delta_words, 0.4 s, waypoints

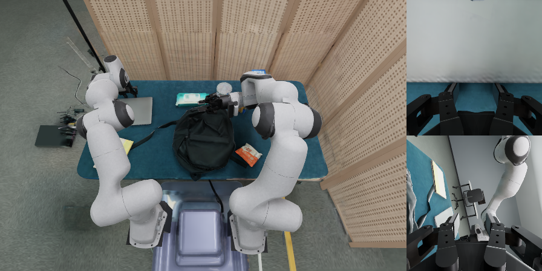R -17 920 656, -98 1 -19, -5 -97 22, 40. L -491 1118 881, 1 100 3, -100 1 -6, 50. Camera 1134, -1 89 46, 100 1 0

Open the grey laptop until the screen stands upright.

R open 1 L left 4 up 19 near 27 tipnear 2 tipleft 1 open 1
